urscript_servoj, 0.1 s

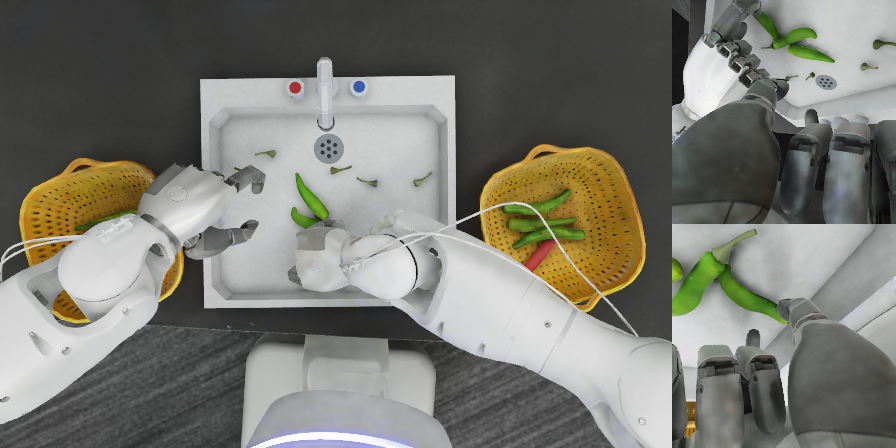R joints 68 -26 -11 83 -139 4 33, 353 22 41, 0 0 -100, -15 -99 0, 35, tips -48 -72 198, -45 -114 196, -24 -75 101, -4 -76 95, 16 -83 86. L joints 107 -55 -42 108 -69 -1 -13, 444 118 156, -3 -37 -93, 100 -9 0, 35, tips -47 71 200, -45 114 199, -21 73 101, -1 75 98, 17 80 87. Camera 435 -1 856, -2 1 -100, 1 -100 -1
servoj([1.1794, -0.4461, -0.1964, 1.4514, -2.4217, 0.0639, 0.5721]) # right
rq_move(160) # right
set_thumb([-0.048, -0.072, 0.198]) # right
set_index([-0.045, -0.114, 0.196]) # right
set_middle([-0.024, -0.075, 0.101]) # right
set_ring([-0.004, -0.076, 0.095]) # right
set_little([0.016, -0.083, 0.086]) # right
servoj([1.8629, -0.9567, -0.7375, 1.8849, -1.2043, -0.0210, -0.2220]) # left
rq_move(162) # left
set_thumb([-0.047, 0.071, 0.200]) # left
set_index([-0.045, 0.114, 0.199]) # left
set_middle([-0.021, 0.073, 0.101]) # left
set_ring([-0.001, 0.075, 0.098]) # left
set_little([0.017, 0.080, 0.087]) # left

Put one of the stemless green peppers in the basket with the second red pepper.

servoj([1.1623, -0.4284, -0.2069, 1.4169, -2.4352, 0.0345, 0.5749]) # right
rq_move(170) # right
rq_move(156) # left
